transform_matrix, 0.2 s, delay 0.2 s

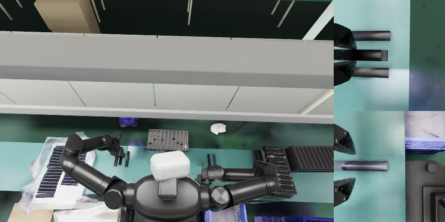R 148 -245 44, 0 1 -100, 1 100 1, 44. L 319 369 61, 1 0 -100, -1 -100 0, 20. Camera -83 7 1436, 52 1 -85, 3 -100 1
right matrix: -1.000 0.011 -0.001 0.148 0.011 1.000 0.005 -0.245 0.001 0.005 -1.000 0.044; gripper: 0.044
left matrix: 1.000 -0.006 0.005 0.319 -0.006 -1.000 -0.003 0.369 0.005 0.003 -1.000 0.061; gripper: 0.020

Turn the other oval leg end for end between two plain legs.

right matrix: -1.000 0.013 -0.002 0.148 0.013 1.000 0.006 -0.246 0.002 0.006 -1.000 0.044; gripper: 0.045
left matrix: 1.000 0.002 0.000 0.317 0.002 -1.000 0.000 0.372 0.000 0.000 -1.000 0.059; gripper: 0.009
